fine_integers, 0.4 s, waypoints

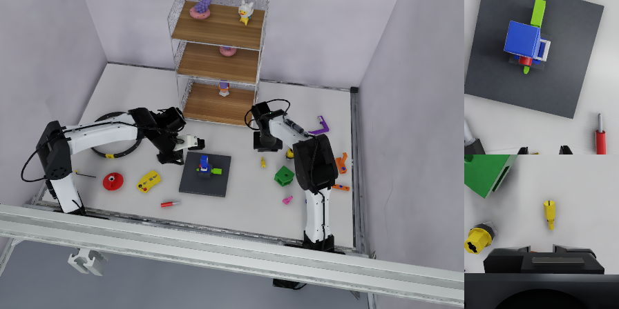R 374 -203 64, 24 -1 -97, -12 99 -4, 29. L 229 82 147, 9 -32 -94, -97 -25 0, 21. Camera -390 -180 1202, 53 7 -84, 15 -99 1
37396,-20309,6420,-1868,28935,-408,2883,22885,8212,14664,23024,-17790,3960,2059

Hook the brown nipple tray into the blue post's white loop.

39940,-21572,7685,673,26680,-346,8153,22884,8212,14665,23013,-17806,3963,2146
